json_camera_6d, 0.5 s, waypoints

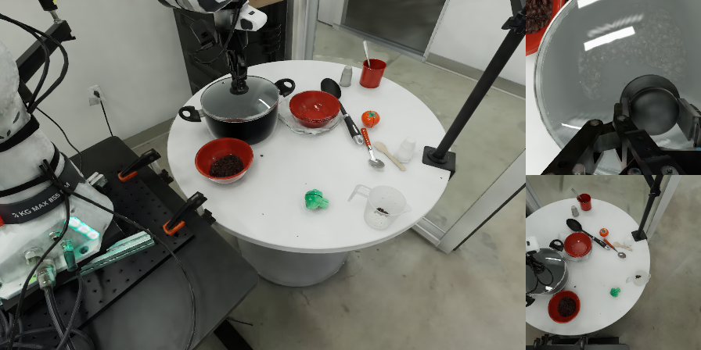R -73 -276 824, 3 68 74, -36 -68 64, 47. Camera 594, -4 -65 -75
{"arm": {"position": [-0.073, -0.276, 0.824], "rotation": [-0.933, 0.280, -0.224, -0.358, -0.680, 0.639], "gripper": 0.047}}

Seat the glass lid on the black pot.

{"arm": {"position": [-0.075, -0.273, 0.827], "rotation": [-0.933, 0.280, -0.226, -0.359, -0.699, 0.619], "gripper": 0.006}}
